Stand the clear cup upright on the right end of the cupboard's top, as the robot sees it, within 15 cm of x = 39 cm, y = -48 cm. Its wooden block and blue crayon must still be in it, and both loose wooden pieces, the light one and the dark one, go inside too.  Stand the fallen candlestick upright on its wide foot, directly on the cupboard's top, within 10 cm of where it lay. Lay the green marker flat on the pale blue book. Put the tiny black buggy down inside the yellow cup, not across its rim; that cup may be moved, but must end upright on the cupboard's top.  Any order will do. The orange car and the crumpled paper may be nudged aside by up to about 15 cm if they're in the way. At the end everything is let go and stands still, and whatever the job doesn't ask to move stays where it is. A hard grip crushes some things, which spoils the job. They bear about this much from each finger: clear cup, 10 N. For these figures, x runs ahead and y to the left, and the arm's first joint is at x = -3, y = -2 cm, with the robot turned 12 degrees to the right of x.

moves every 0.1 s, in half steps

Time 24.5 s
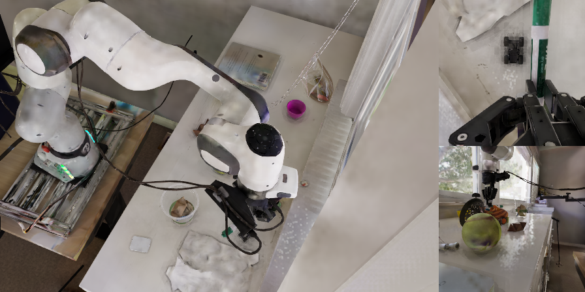C558 R520740349499600500436500577016e420643409

hold
hold
hold
hold
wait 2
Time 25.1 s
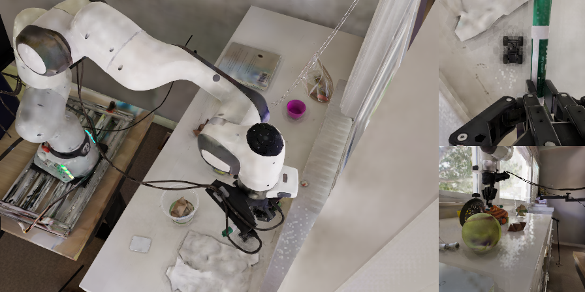C558 R520740349499600500436500577016e420643409

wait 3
R491480501500502500490
R482462505500504500490
R464424525502510499490
R446390545502514499490
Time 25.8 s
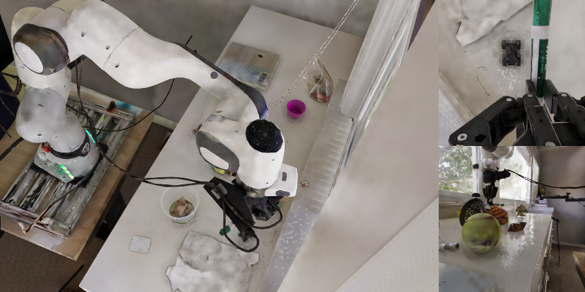C558 R519736349498600498438500579016e417642409

R443382582503518498490
R443390614503520498490
R455426627503518498490
R467460626503514498490
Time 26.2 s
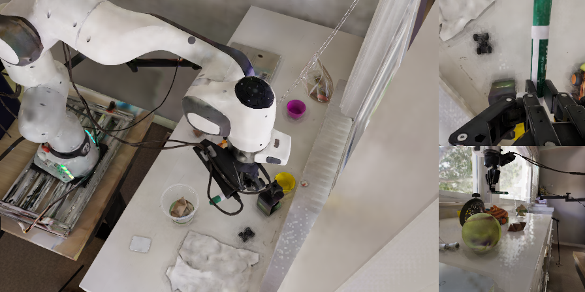C558 R514720363499600499446501584016e406636412

R476484619503512498490
R481498584503508500490
R485500579503508500490
R489500581502508499490
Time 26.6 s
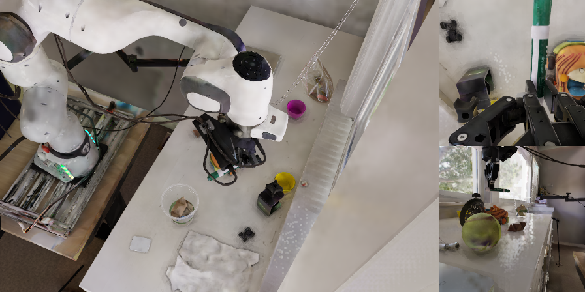C558 R513719376498600500451500587016e401635413

R492498593502508499490
R493496576500506497490
R493494581500506497490
R493494583500508497490
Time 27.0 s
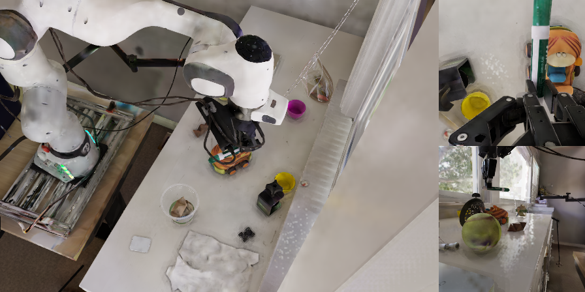C558 R514720388498600500455499589016e399634415

R495494594500510497490
R493496573500506497490
R494496575500506497490
R495496579500508497490
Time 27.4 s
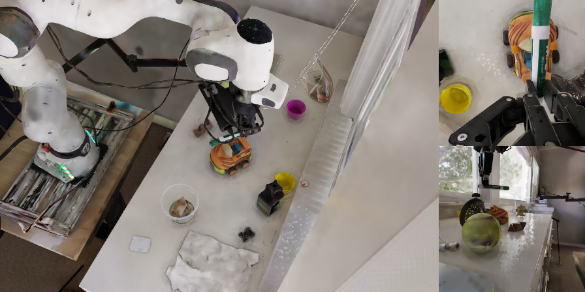C558 R515719400498600500459499591016e398634416

R496496591500510497490
R496496574500506497490
R495496577500506497490
R496496578500508497490
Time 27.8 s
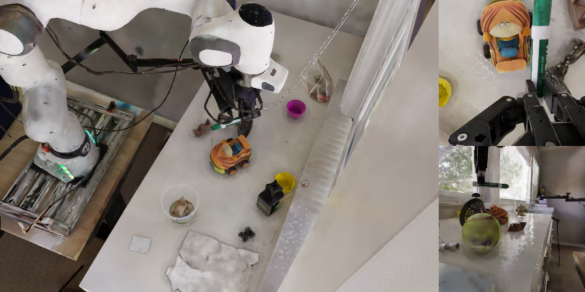C558 R516719411498600500463499593016e398634418

R497496590500510497490
R497496573500506497490
R497496576500506497490
R499496579500508497490
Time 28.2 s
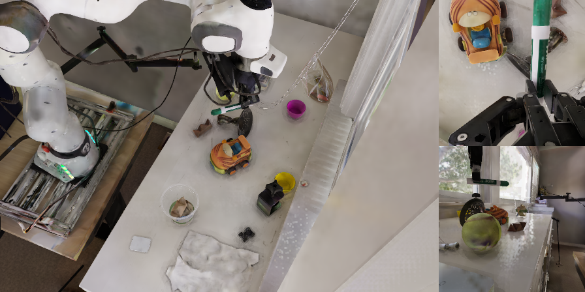C558 R516719423498600500467499594016e398634419

R502498589500510497490
R502498572500508497490
R509500575500508497490
R514502578500508497490
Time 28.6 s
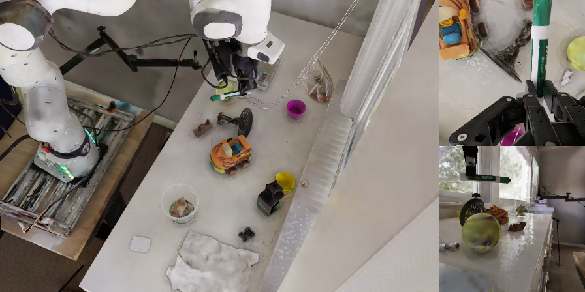C558 R515719434498600500471500596016e398634421

R519504589500510497490
R520504574500506497490
R525508578500508497490
R529514580500508497490
